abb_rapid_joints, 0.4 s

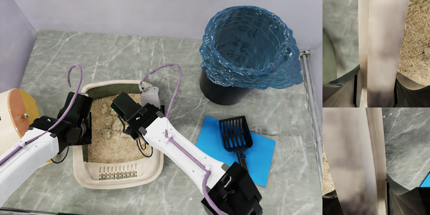R joints 50 136 116 -62 23 38, 336 21 45, 38 -16 -91, 12 -97 22, 32. L joints -13 94 55 -37 -21 -18, 293 285 45, 30 28 -91, 17 -96 -24, 33. Camera 156 -5 770, 34 3 -94, 8 -100 0
T_ROB_R: MoveAbsJ [49.8,135.9,115.6,-61.5,22.9,38.2], vmax, fine, tool0;
T_ROB_R: g_MoveTo 32.0;
T_ROB_L: MoveAbsJ [-13.2,93.8,54.6,-36.8,-20.7,-17.6], vmax, fine, tool0;
T_ROB_L: g_MoveTo 32.6;

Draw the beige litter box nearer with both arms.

T_ROB_R: MoveAbsJ [49.9,127.1,102.0,-58.6,24.2,40.2], vmax, fine, tool0;
T_ROB_R: g_MoveTo 0.0;
T_ROB_L: MoveAbsJ [-19.0,92.1,54.5,-38.9,-21.5,-18.8], vmax, fine, tool0;
T_ROB_L: g_MoveTo 0.0;
